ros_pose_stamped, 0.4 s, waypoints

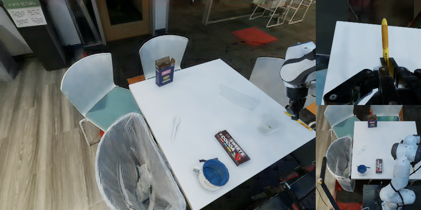R 394 -242 82, -53 -7 -85, -11 99 -1, 10. Camera 286 562 672, 59 -29 -76, -43 -90 2
pose: {position: {x: 0.3940, y: -0.2416, z: 0.0822}, orientation: {x: 0.051, y: -0.959, z: 0.022, w: 0.277}}
gripper: {position: 0.0099}

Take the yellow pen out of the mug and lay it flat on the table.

pose: {position: {x: 0.4055, y: -0.2620, z: 0.0207}, orientation: {x: 0.083, y: -0.952, z: 0.027, w: 0.293}}
gripper: {position: 0.0000}
